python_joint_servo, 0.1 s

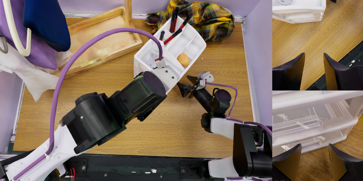R joints -3 103 25 65 -36 -8, 394 -225 56, 81 55 -19, 56 -83 -1, 54. L joints -56 106 131 -76 -7 -9, 249 -29 308, 45 -44 -78, -70 -71 -1, 38. Camera 146 -4 826, 24 0 -97, 2 -100 1
right.servo_j([-0.045, 1.806, 0.436, 1.136, -0.624, -0.134])
right.gripper.move(0.054)
left.servo_j([-0.975, 1.856, 2.290, -1.329, -0.126, -0.149])
left.gripper.move(0.038)

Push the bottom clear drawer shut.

right.servo_j([-0.051, 1.804, 0.432, 1.138, -0.636, -0.138])
